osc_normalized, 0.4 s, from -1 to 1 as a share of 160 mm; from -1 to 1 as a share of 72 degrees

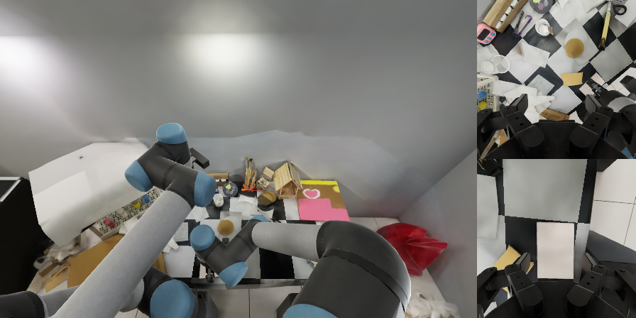R 154 146 44, -1 0 -100, -100 -9 1, 78. L 327 219 301, -3 0 -100, -68 -73 3, 85. Camera -102 21 962, 68 2 -74, 2 -100 -1

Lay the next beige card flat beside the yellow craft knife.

[0.192, -0.120, 0.007, 0.000, 0.000, -0.036, -0.84, 0.000, 0.000, 0.000, 0.000, 0.000, 0.000, -1.00]
